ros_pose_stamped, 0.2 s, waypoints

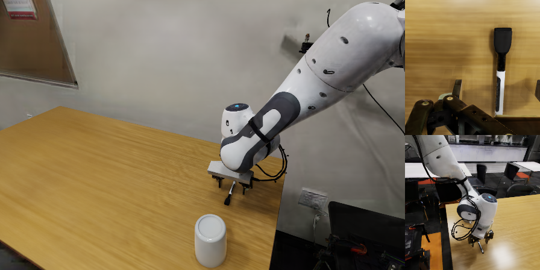R 545 -179 13, -2 0 -100, 100 -6 -2, 88. Camera 445 384 618, 30 -79 -54, -94 -35 -1
pose: {position: {x: 0.5446, y: -0.1794, z: 0.0132}, orientation: {x: -0.727, y: -0.686, z: 0.010, w: 0.007}}
gripper: {position: 0.0884}

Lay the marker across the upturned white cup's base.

pose: {position: {x: 0.5498, y: -0.1768, z: 0.0148}, orientation: {x: -0.724, y: -0.690, z: 0.000, w: 0.001}}
gripper: {position: 0.0885}
